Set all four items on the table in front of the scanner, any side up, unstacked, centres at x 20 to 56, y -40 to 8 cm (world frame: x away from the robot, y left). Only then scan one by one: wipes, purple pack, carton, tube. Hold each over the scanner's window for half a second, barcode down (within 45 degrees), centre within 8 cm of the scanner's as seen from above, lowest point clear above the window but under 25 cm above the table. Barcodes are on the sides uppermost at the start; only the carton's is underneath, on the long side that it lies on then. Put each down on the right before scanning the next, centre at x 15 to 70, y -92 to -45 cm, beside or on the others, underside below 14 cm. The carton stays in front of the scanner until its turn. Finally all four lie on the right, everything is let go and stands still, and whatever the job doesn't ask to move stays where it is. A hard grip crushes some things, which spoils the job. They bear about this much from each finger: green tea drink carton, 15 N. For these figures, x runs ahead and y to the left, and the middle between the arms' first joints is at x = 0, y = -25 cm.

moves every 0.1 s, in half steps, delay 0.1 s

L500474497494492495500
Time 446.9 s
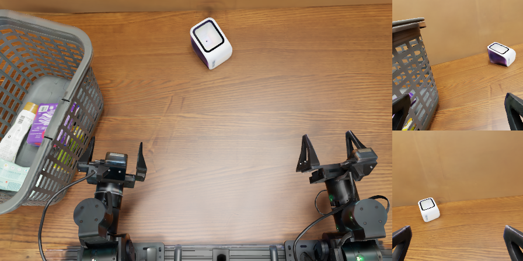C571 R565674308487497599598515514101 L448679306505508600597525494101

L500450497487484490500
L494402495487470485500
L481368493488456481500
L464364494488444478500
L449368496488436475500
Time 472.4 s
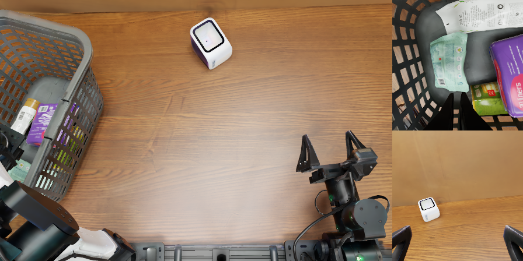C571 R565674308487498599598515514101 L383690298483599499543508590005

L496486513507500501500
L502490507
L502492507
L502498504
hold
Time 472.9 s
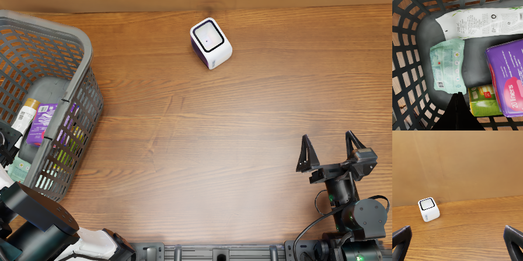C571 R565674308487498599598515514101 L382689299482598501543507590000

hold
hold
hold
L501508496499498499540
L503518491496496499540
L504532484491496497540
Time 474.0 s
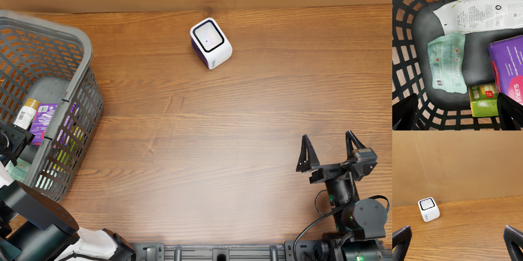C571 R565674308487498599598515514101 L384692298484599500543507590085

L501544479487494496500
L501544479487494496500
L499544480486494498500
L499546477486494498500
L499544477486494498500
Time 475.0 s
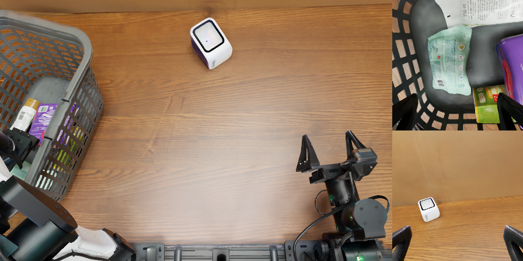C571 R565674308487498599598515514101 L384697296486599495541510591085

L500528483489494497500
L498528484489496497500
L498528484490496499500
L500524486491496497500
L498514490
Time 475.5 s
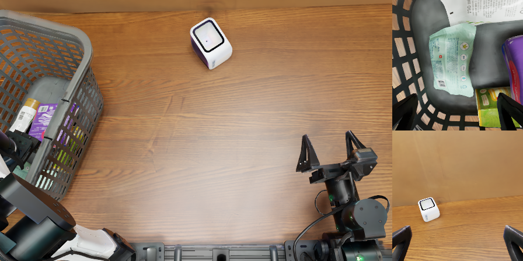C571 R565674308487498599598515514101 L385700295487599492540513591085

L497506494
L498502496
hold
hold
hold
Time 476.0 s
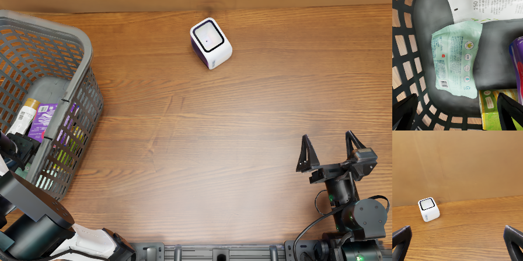C571 R565674308487498599598515514101 L384701294487599490539514591085

hold
L496520496
L491542492
L490558485
L492560485
L494548489
L497538494497506497500
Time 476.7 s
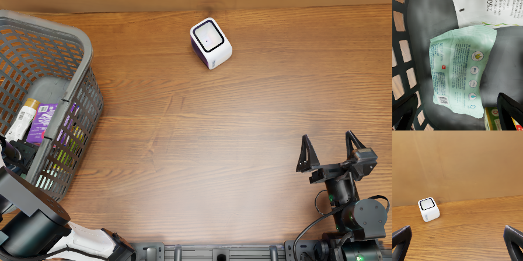C571 R565674308487498599598515514101 L382710292486599491536513592085

L497532497499506499500
L499528499
L500520497
L500516500500506497500
L500516503503504497500
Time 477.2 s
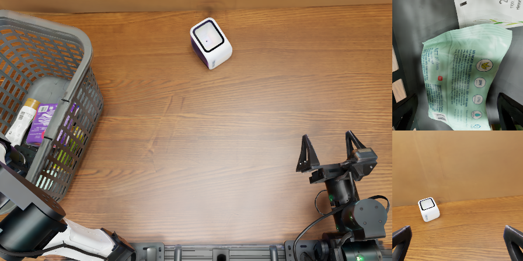C571 R565674308487498599598515514101 L381716292487599491536514592085

L502518504506504497500
L504514504505506494500
L507512507511506491500
L507512510515506490500
L509510508514506491500
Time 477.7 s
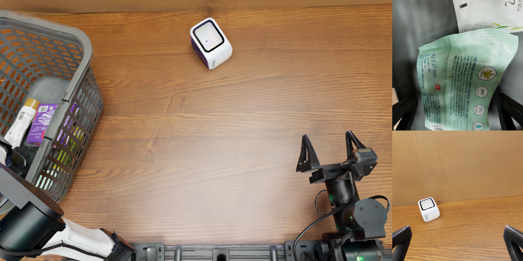C571 R565674308487498599598515514101 L380719292487599495536509593085

L510506507511506491500
L511504503507506493500
L510504501503506494500
L511502500501506496500
L510502498501506496500
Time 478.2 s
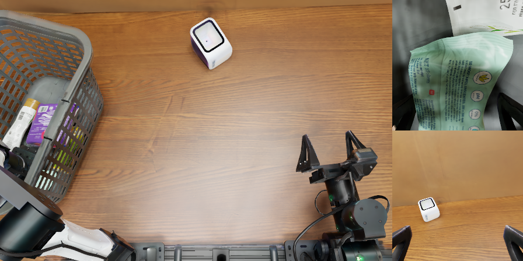C571 R565674308487498599598515514101 L380719293489599499536505593085

L510502498501506496500
L508502497500506497500
L508502497
L506502497
L506502497
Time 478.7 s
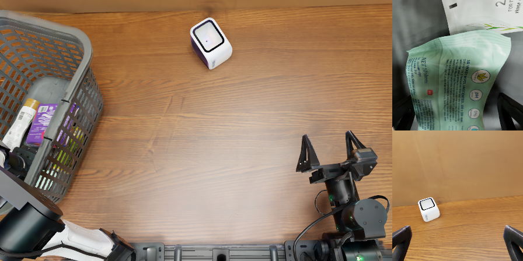C571 R565674308487498599598515514101 L380720294490599500538504593085

L506500497
L504502496500502497495
L504502496503502497495
L503502494504502496493
L501502493506500497493
L500500494504500498493
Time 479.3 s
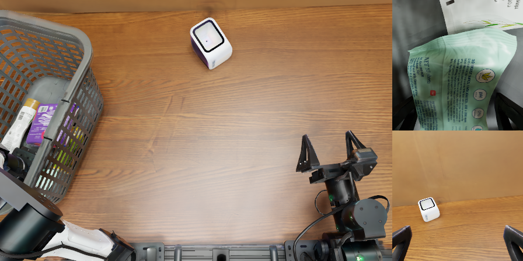C571 R565674308487498599598515514101 L381720294492600503539500592078

L500500494504500498493
L500500497501498499493
L500500497501498499493
L499500499501498499493
L499500499501498499495
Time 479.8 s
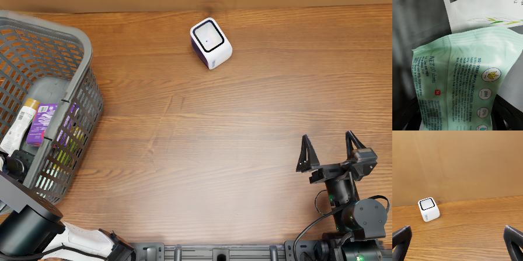C571 R565674308487498599598515514101 L381720293492600504540499592069

L500500500501498499495
L500500500501496499506
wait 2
L497492500
L497484500
L493472504
L490464507
L486462512504496504500
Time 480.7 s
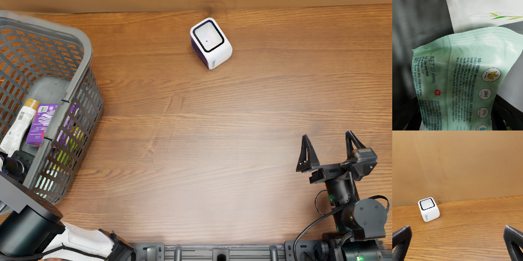C571 R565674308487498599598515514101 L382720292494600503540499592069

L479462516506496508500
L475462518507496510500
L475462518507496510500
L474464519507496510500
L474464519509496511500
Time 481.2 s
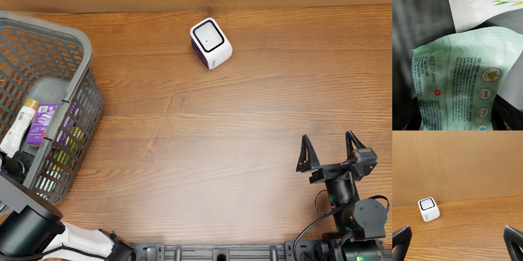C571 R565674308487498599598515514101 L383719291497600502540499592069

L472464521509496511500
L472466521509496511500
L476468516507498510500
L485478510504498507500
L493490504
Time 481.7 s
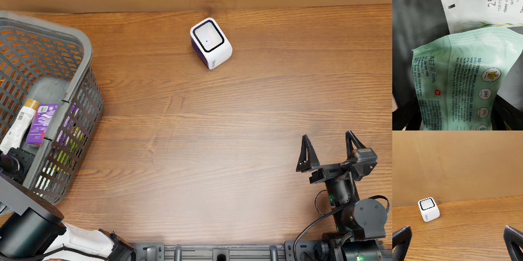C571 R565674308487498599598515514101 L381716293493600505540498592069

hold
hold
hold
L497478503
L495456509
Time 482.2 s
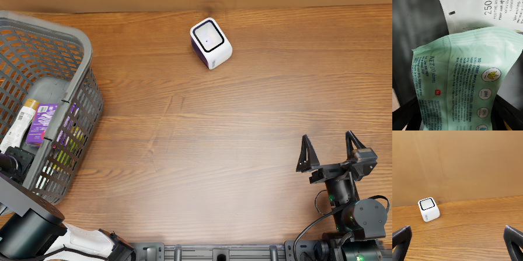C571 R565674308487498599598515514101 L380715293493600505539498592069

L493422519
L494402527
L504386537509504508500
L513378548512506511500
L524374553516512512500
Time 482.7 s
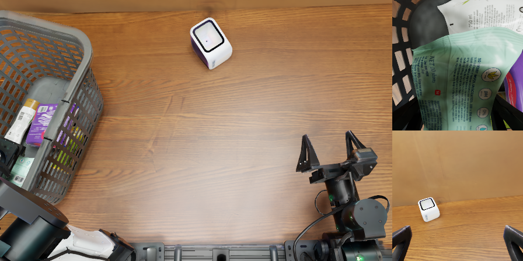C571 R565674308487498599598515514101 L380694296492600506539498592069

L527374556520514514500
L533376556522516515500
L537376557523518514500
L547378558523520514500
L553380558523520514500
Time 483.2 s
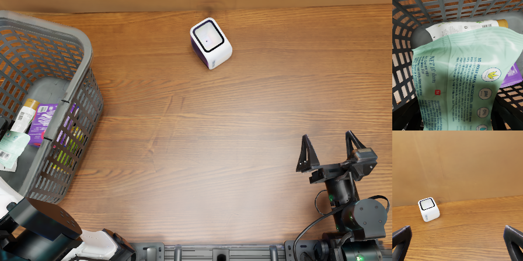C571 R565674308487498599598515514101 L385668304482597517547493588069

L567394555522520512500
L574404550522520512500
L578430540517518508500
L576448533513516507500
L580470526507514507500
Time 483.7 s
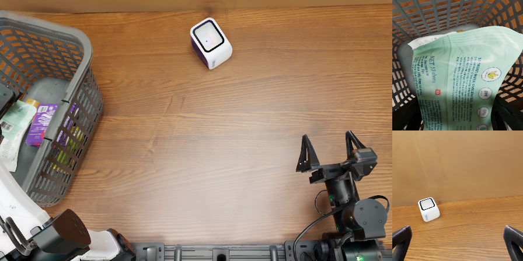C571 R565674308487498599598515514101 L398647313477591534559485579069

L586484523504512507500
L583492517502510507500
L581510513496508504500
L580526512492506503500
L580536512489506500500
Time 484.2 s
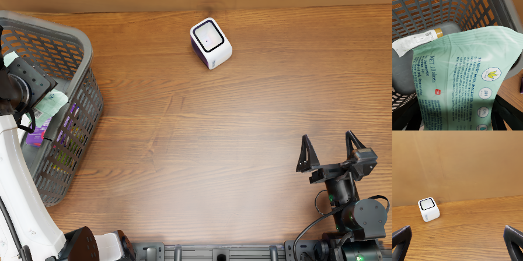C571 R565674308487498599598515514101 L417640318477588542568484571069

L578542511487504502500
L578544508487504502500
L577546506487504502500
L575550508487504502500
L575552508487504505500
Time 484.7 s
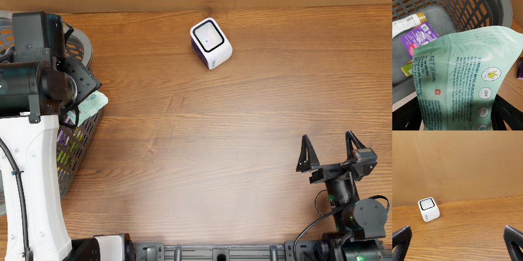C571 R565674308487498599598515514101 L434645320480590540573487567069

L575554508487504505500
L572556511489504503500
L573562514486504503500
L573566516486504503500
L576574519485504505500
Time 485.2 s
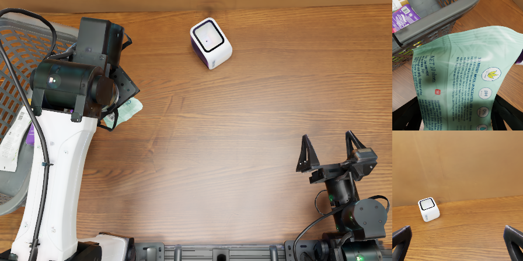C571 R565674308487498599598515514101 L450652320483591537577489562069

L576578519483504503500
L575578516482504505500
L574578515483506506500
L575578513485506505500
L575580511483506506500
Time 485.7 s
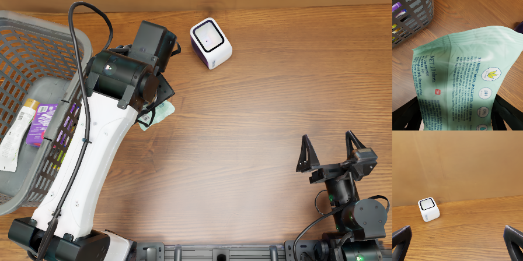C571 R565674308487498599598515514101 L466661323485593533580492559069

L575582511483506506500
L577584509483508506500
L575582508485508505500
L575582505485508505500
L578584505483508503500
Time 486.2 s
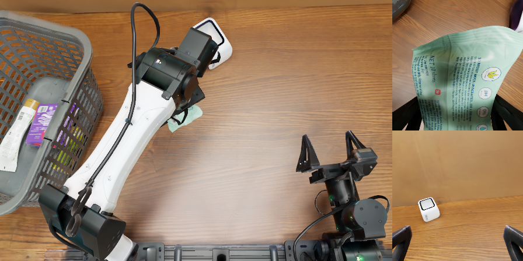C571 R565674308487498599598515514101 L481671326486595528583496555069

L579584503483508503500
L584580505484510502500
L587572507487510499500
L587570507487510499500
L586574505487510499500
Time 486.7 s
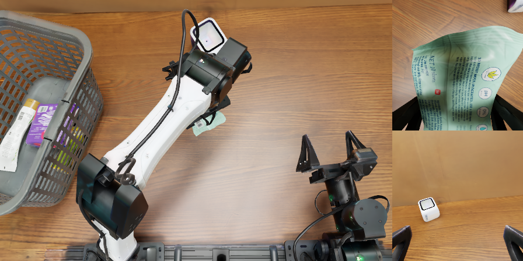C571 R565674308487498599598515514101 L496684327487597522587500550069

L586576502487510499500
L585578500487510499500
L585578500487510499500
L585578500486512500500
L585580498486512500500
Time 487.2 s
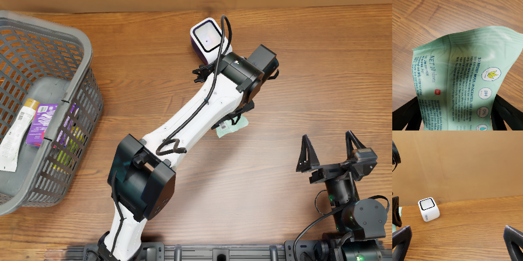C571 R565674308487498599598515514101 L511694330489598518589501545069

L583582493486512500500
L580584491486512500500
L580584491486512500500
L576586489486510500500
L570586487486510500500
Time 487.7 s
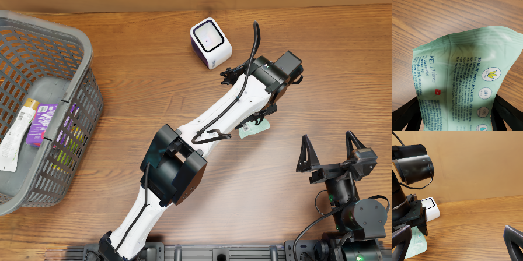C571 R565674308487498599598515514101 L527705332493599515592500539069

L549572483486508503500
L533572482486506506500
L524572484487506507500
L519576482487506507500
L516572480487506507500
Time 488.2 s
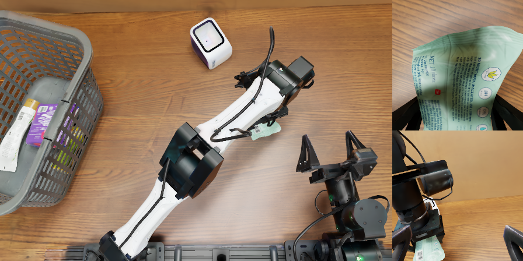C571 R565674308487498599598515514101 L533712333494599512593501538069

L514566480487506507500
L512558481490504507500
L509556481490504507500
L506558479490504507500
L506558479490504507500
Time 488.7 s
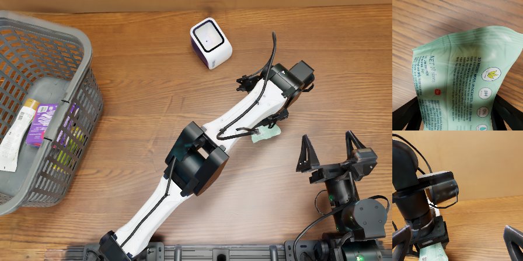C571 R565674308487498599598515514101 L534717332492599510593504537069

L504556479490504507500
L502558477490504507500
L502558477490504507500
L502556477490504507528
L499556475489504509528
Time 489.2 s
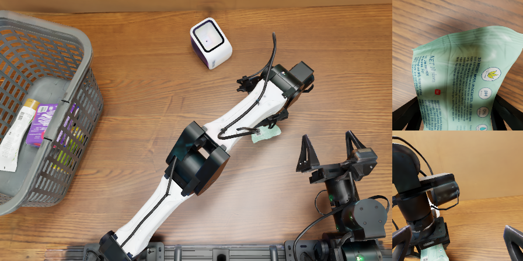C571 R565674308487498599598515514101 L534718333492599510593503537075

L499556475489504509515
L499556475489504509500
L499556475489504509500
L499550475490504507500
L500532483493504504500
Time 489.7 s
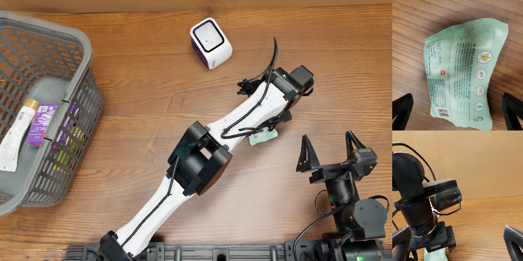C571 R565674308487498599598515514101 L534723331490599508593507536096

L501510493
hold
hold
L503474500
L503448500
L496416504503498497500
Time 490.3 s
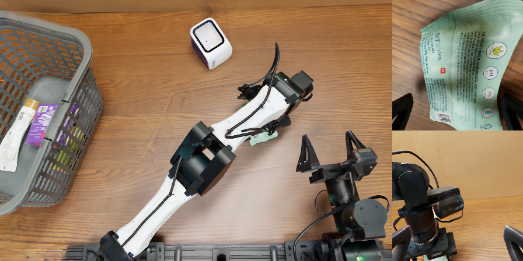C571 R565674308487498599598515514101 L534724329488599504593510535096

L489394512505494494500
L461388515507490496500
L441380524511484491500
L417376526513480493500
L400368527514476491500
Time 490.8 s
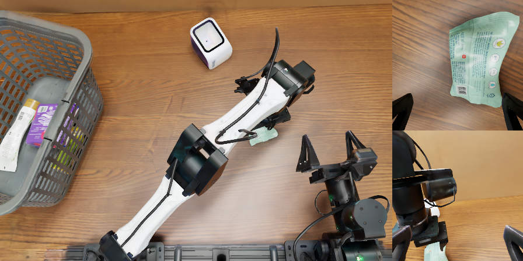C571 R565674308487498599598515514101 L527709328486599503592512538096

L397374521517476491500
L399388514515478492500
L400398510515480492500
L401404511517482494500
L403406510517482494500
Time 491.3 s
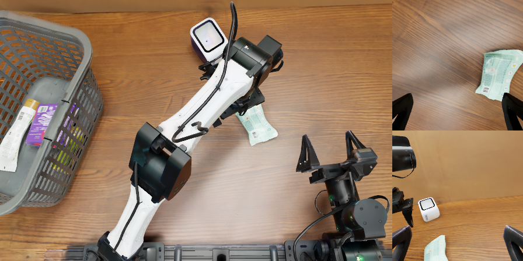C571 R565674308487498599598515514101 L508692330489599505586507551096

L404408508518484492500
L404412506518484495505
L402414504518486495505
L404416503518486495500
L402420498517488497500
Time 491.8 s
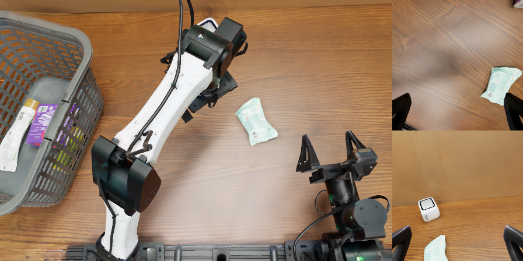C571 R565674308487498599598515514101 L494681331493599510580500560100

L404422497517488497500
L405424493517488497500
L392420489517488497500
L382414485517486497500
L386416483518486495500
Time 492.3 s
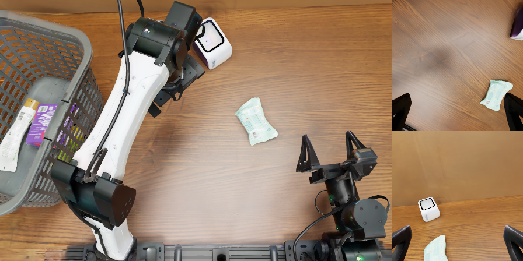C571 R565674308487498599598515514101 L476669332495598517573492568100

L402422484520488494500
L413428484522492494500
L416432481522492494500
L414436477522492494500
L416438481522492494500
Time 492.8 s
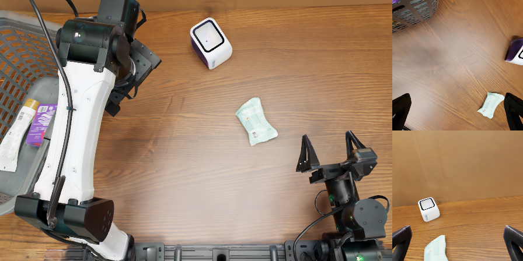C571 R565674308487498599598515514101 L456658331496596526565483574100

L417444483521492495500
L417446483521492495500
L417446483523492497500
L416450481521492495500
L416454481518492495500
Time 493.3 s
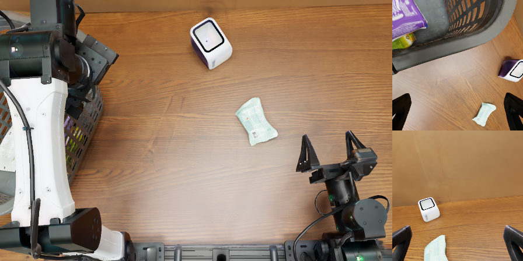C571 R565674308487498599598515514101 L436651329496594535555473579100

L418458485518492495500
L422466487515492492500
L422476487510492490500
L425498489505492486500
L429518491499492480500
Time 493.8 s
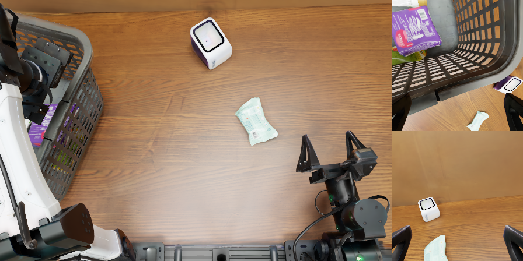C571 R565674308487498599598515514101 L418650326498592538544466584100

L439536489501490479500
L446544487505490480500
L450548486509488481500
L456552483509488481500
L458550480511486483500
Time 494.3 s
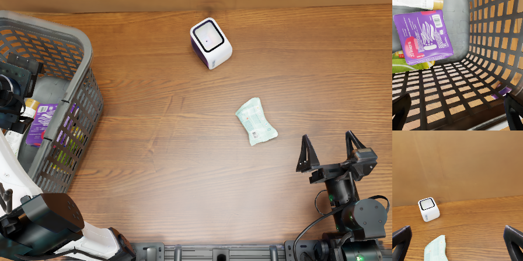C571 R565674308487498599598515514101 L406661325507593537531463588100

L463548478511488483500
L464546477512486484500
L464546480512486484500
L466548481511486483500
L467548483512486484500
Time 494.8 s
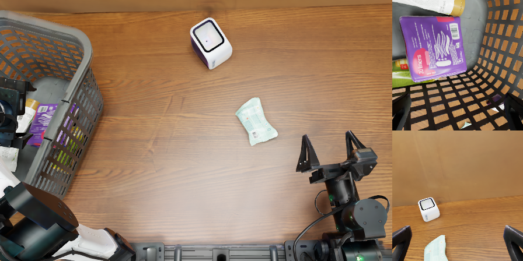C571 R565674308487498599598515514101 L397676322513590541515457589100

L468550484509488484500
L476546485507490484500
L478536488507492487500
L483526492507492490500
L490512493505496494500
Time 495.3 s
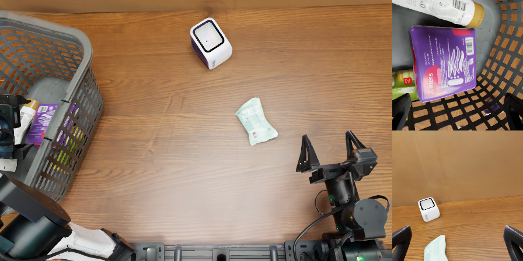C571 R565674308487498599598515514101 L391687320517587546504453588100

L490510493504496496500
L488510492504494496500
L486512492504494496500
L487514490504494496500
L488512492504494496500
